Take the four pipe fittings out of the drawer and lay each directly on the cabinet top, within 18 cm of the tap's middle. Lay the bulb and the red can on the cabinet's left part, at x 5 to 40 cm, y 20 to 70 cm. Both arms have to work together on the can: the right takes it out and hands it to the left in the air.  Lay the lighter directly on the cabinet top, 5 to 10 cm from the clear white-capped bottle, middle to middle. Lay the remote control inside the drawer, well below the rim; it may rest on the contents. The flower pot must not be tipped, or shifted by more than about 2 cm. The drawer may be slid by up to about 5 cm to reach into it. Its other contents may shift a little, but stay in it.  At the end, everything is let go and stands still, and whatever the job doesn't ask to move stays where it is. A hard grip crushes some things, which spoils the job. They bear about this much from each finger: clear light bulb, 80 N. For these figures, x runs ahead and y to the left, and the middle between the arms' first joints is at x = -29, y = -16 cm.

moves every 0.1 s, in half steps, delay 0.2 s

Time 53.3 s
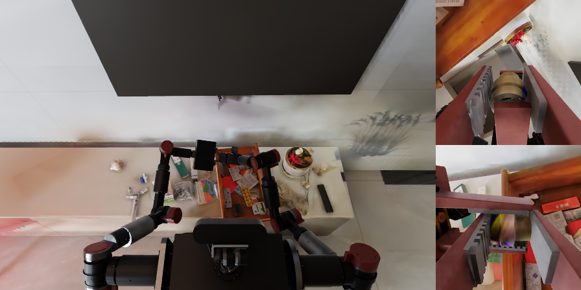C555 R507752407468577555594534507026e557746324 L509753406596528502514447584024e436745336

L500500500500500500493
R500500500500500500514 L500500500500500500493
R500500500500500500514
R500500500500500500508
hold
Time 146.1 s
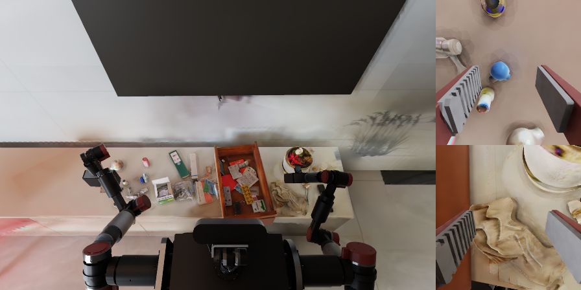C555 R585773387484589542599514507054e597764316 L358789384499600499400499501045e403746340

hold
R527518497499500499500e516506488
R600562487493500493500e555520460
R680604464488498487500e598526426
R724610442488498481500e618520404
R713584433491500481500e608508408
R646546449493500487500e572498436
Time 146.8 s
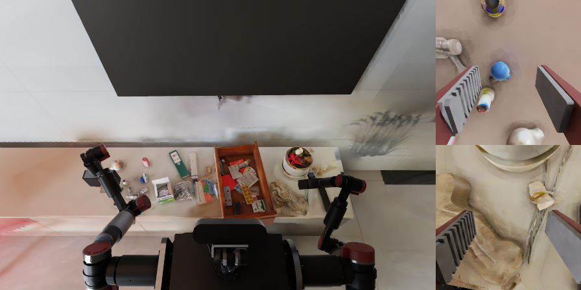C555 R611788382490592537599508509054e608768307 L358789384499600499400499501045e403746340

R559516478497500494500e531498474
R510504496
hold
hold
hold
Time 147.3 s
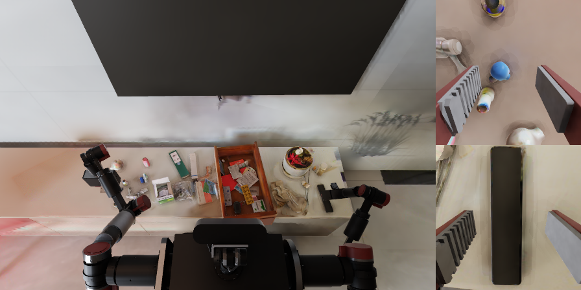C555 R636796374497594534600500509054e622768295 L358789384499600499400499501045e403746340

R497512500
R496524501
R496528501
R496528501
R496518501
R497518503
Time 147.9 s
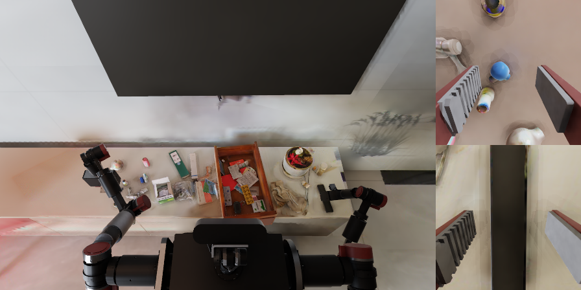C555 R635800374497594534600500509054e621769293 L358789384499600499400499501045e403746340

R501524504
R501520501
R500510500
R500506500
R500504500500502500490
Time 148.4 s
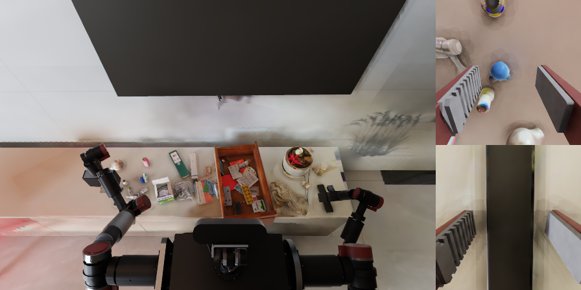C555 R635805375497594534600500509054e620770291 L358789384499600499400499501045e403746340

R500502500500502500490
R500500500500500500481
R500500500500500500481
R500500500500500500481
R500500500500500500485
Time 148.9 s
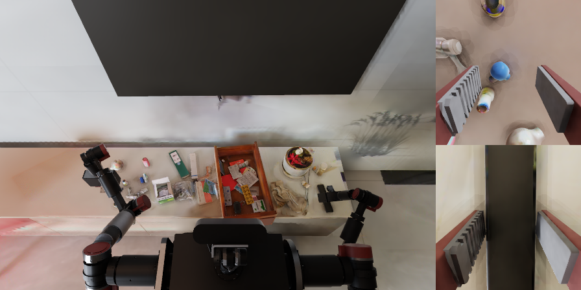C555 R635806375497594534600500508037e619770291 L358789384499600499400499501045e403746340

R500500500500500500490
R500500500500500500490
R500488500500500500490
R499476499
R500480500
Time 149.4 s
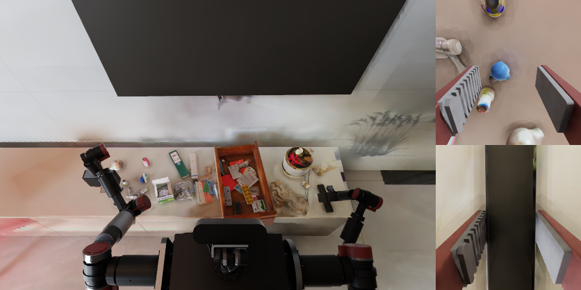C555 R635806375497594534600500508035e619770291 L358789384499600499400499501045e403746340

R501480501
R500474500
R500470500
R501470501
R501470501
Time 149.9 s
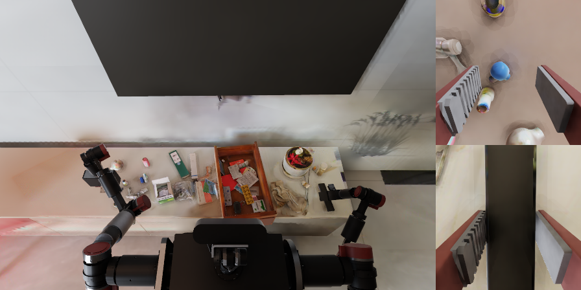C555 R634800375497594534600501508035e620769294 L358789384499600499400499501045e403746340

R501478501
R500492500
hold
hold
hold
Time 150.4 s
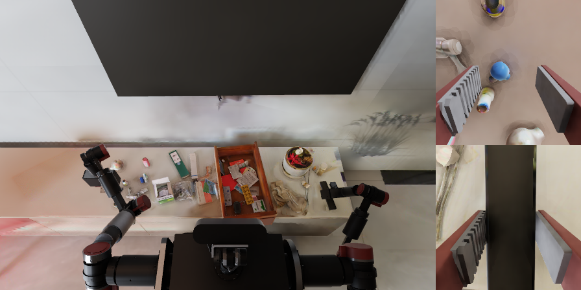C555 R635795375497594534600500508035e621768297 L358789384499600499400499501045e403746340

R472490505499500501490e488500514
R400462513497498503490e459498547
R331426515497496503490e425492578
R310402504e409482593
R336400491506500497490e415476582
R396430488506500497490e443480553
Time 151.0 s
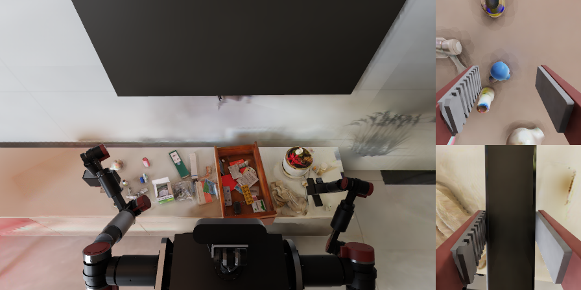C555 R610784376495595531600502509035e612767306 L358789384499600499400499501045e403746340

R458470496e475490523
R494494500
hold
hold
hold
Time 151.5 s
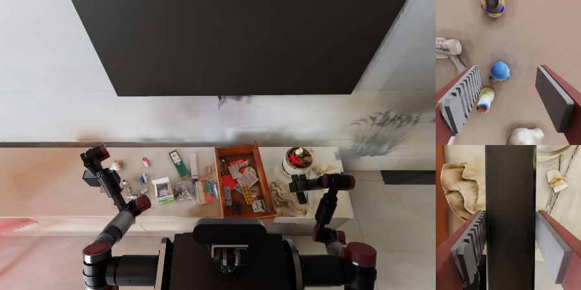C555 R592773374496594533600501509035e600763318 L358789384499600499400499501045e403746340

R477498510e484496509
R422488531498502504490e445482532
R362472549e406462552
R334454550e386448557
R347448538502496496490e395444546
R397460522503496494490e430458527
R459482508e471482510
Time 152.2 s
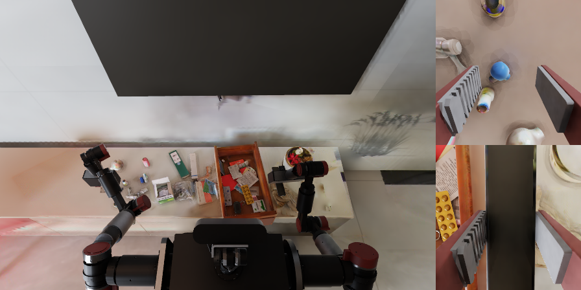C555 R564766384495594533600502508035e584757326 L358789384499600499400499501045e403746340

R493496501
hold
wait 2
R495504507e497500500
R479516525e490498498
R460534545e483498497
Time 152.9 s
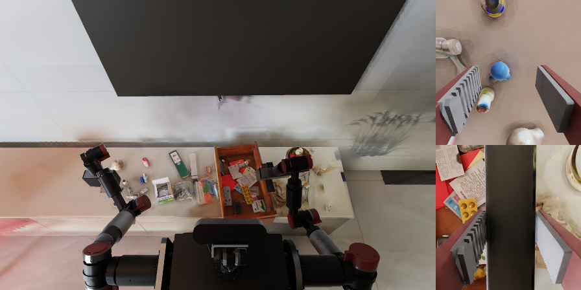C555 R554763385497594534600500510035e575752329 L358789384499600499400499501045e403746340

R444552557e476496495
R433568560499502501490e471496492
R427578557e469494490
R426582547500498500490e471496492
R434576534e475496491
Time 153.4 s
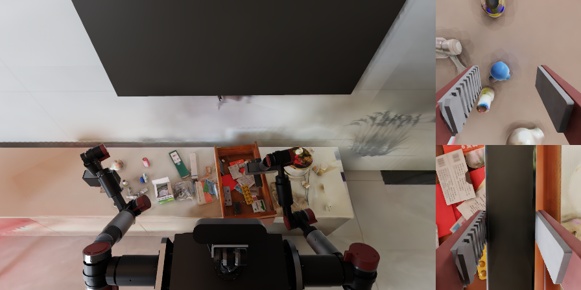C555 R542776399496594533600501508035e570751328 L358789384499600499400499501045e403746340

R448562521e480496494
R468538510e487498495
R488514505e496500498
hold
hold
